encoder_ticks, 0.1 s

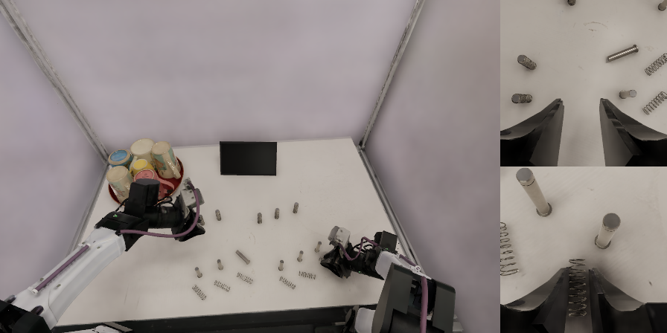R joints -29 76 22 -26 -59 -76, 217 -279 19, 51 70 -50, 81 -59 -1, 21. L joints -20 76 56 -22 39 29, 287 101 167, 28 -78 -56, -94 -35 2, 36. Camera -105 -46 859, 66 -1 -75, -5 -100 -3
1719,2907,2301,1755,1375,1184,21,1817,2912,2686,1793,2492,2381,36

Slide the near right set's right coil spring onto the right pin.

1713,2908,2307,1736,1384,1175,0,1817,2912,2686,1793,2492,2381,37
